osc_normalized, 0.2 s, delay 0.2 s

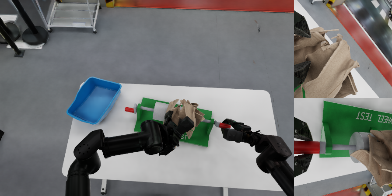R 515 -372 153, 55 33 -77, 83 -19 52, 26. L 552 -125 203, 77 -23 -59, -55 -72 -43, 50. Camera 79 2 1354, 45 2 -89, -1 -100 -2

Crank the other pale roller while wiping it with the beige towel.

[0.103, -0.025, -0.017, 0.006, -0.001, 0.003, 1.00, -0.003, -0.003, -0.004, 0.000, 0.000, 0.000, 0.69]
